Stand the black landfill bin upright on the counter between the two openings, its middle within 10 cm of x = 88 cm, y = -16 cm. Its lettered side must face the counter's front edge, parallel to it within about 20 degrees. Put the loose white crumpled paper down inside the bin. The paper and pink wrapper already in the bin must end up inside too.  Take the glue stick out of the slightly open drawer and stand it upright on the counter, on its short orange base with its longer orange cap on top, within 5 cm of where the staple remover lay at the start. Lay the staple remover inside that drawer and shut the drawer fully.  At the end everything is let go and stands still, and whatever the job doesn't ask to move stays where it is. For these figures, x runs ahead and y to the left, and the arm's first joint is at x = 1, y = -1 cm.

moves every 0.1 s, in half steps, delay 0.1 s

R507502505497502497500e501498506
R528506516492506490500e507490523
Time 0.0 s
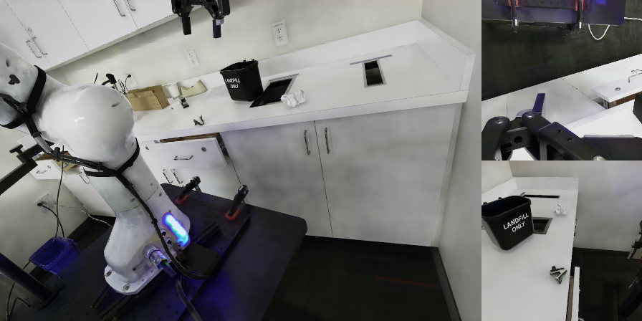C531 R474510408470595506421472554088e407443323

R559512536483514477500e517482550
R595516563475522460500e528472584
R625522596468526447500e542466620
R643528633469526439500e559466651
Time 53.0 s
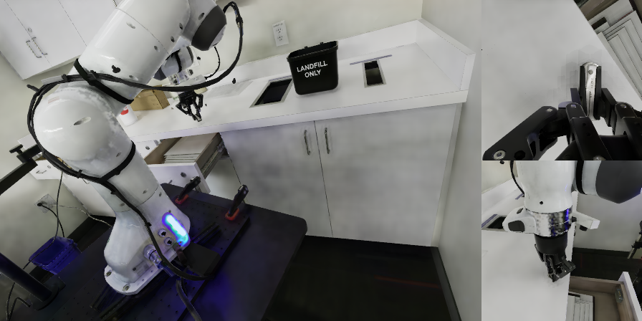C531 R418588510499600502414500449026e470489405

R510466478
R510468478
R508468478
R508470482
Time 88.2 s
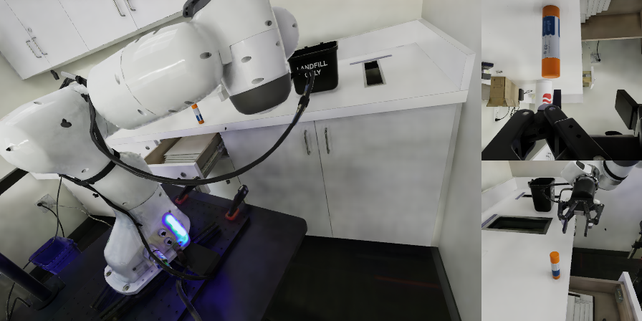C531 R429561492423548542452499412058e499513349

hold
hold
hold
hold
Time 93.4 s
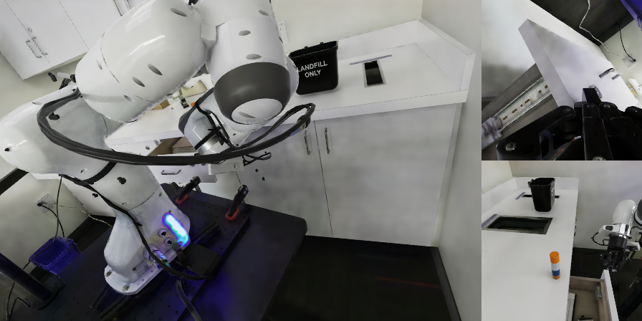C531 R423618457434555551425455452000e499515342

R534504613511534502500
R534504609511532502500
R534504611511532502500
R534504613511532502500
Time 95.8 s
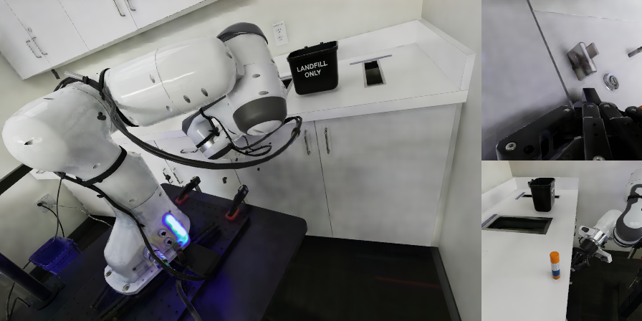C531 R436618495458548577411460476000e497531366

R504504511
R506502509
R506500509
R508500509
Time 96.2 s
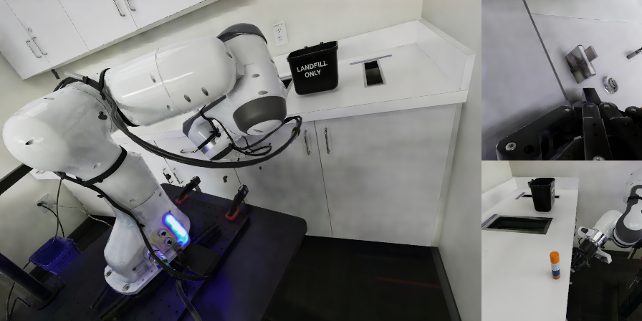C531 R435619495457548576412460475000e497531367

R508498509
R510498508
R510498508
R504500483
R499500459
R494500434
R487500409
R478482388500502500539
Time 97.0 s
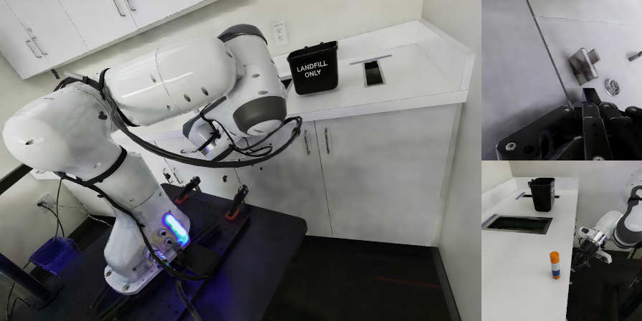C531 R436621493458549577411461476000e497531365

R474462377500500502539
R474450379500498500537
R479456400500498500528
R478442386500498498540
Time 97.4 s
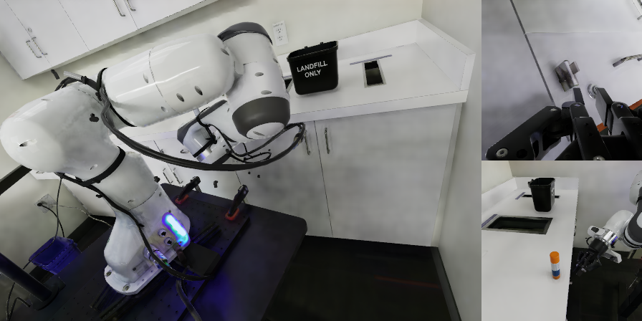C531 R434617482458547578411460477028e498529358

R472428369500496498540
R473438385499496496540
R478454407497496497540
R481470432497496497533
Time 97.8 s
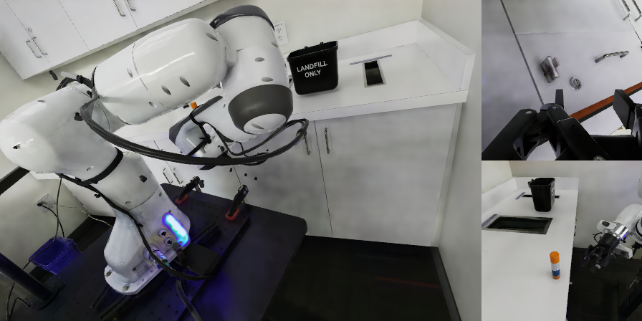C531 R433611472458547578411460477063e499523351

R481480451500498498525e500472469
R481486459500498498516
R483488461500498498507
R484488465
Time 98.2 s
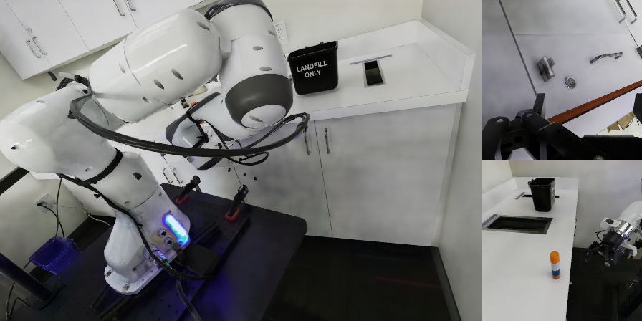C531 R433610470459548577411461476088e499520349

R486488472
R490490482
R494496493
R496500501
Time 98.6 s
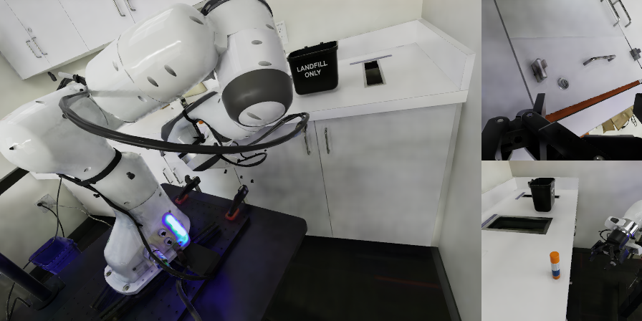C531 R431608466458548577411461476088e499518347

R499504504
R499504506
R499504506
R499504506
R499504506
R499502506
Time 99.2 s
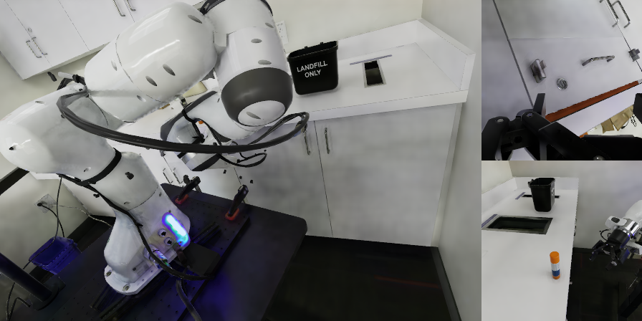C531 R431608465458548577411461476088e499518347

R499502506
R499500506
R499500506
R501500506
R501500506
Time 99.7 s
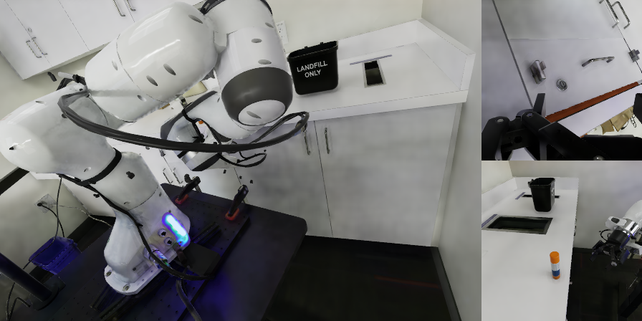C531 R431609466458549577411461475088e499518347

R501498504
hold
hold
hold
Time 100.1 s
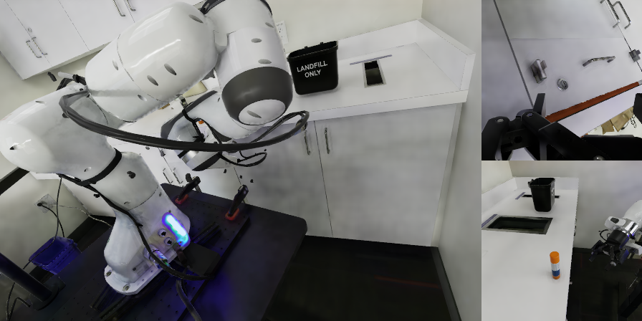C531 R431608466458549577411462475088e499518347

hold
hold
hold
hold
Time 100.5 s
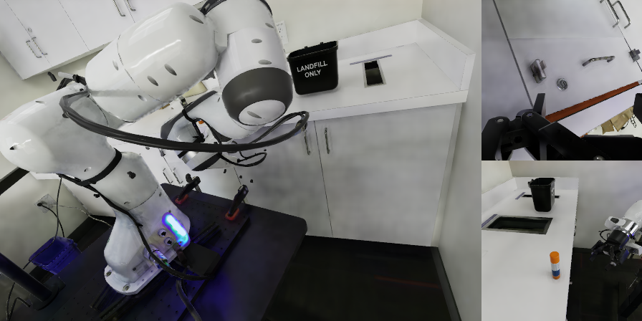C531 R431608466458548577411462475088e499518347

hold
hold
hold
hold
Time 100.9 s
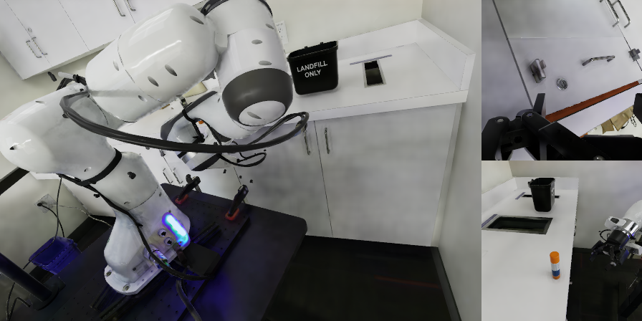C531 R431608466458548577411461476088e499518347

hold
hold
hold
hold
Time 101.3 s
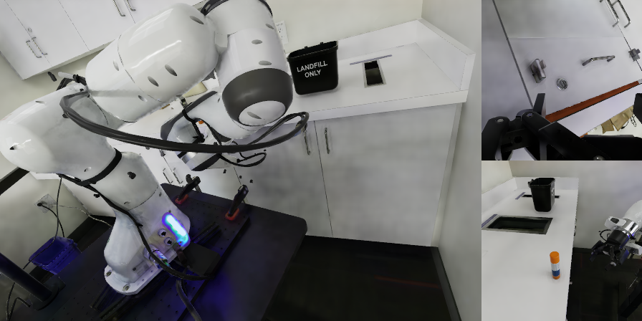C531 R431608466458548577411461476088e499518347

done
